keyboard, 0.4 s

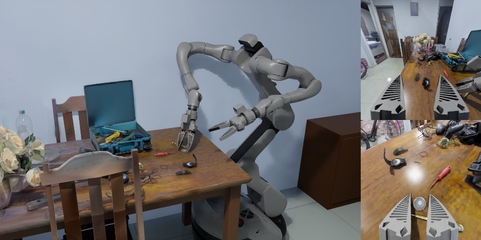R 22 829 1763, -21 86 -46, -91 0 42, 57. L 191 660 1585, -87 36 -34, -36 0 93, 119. Camera 850, 0 34 94, 100 0 0

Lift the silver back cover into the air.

R> d3 f3 w6 x1
